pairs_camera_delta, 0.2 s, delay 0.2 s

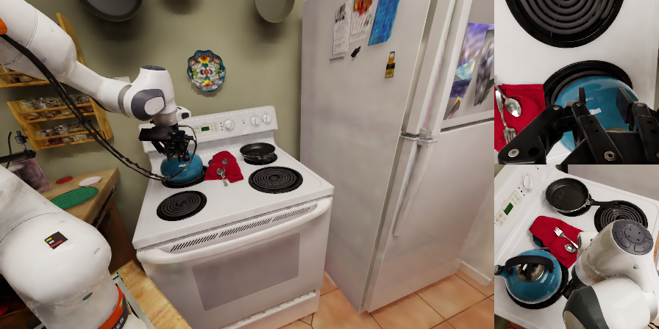R -292 -24 812, -6 76 65, -100 -5 -3, 39. Camera 462, -9 -90 -43

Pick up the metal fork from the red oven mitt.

position x=+54 y=-18 z=+24 rotation rx=-0.5 ry=+1.6 rz=-7.5 grip=+1
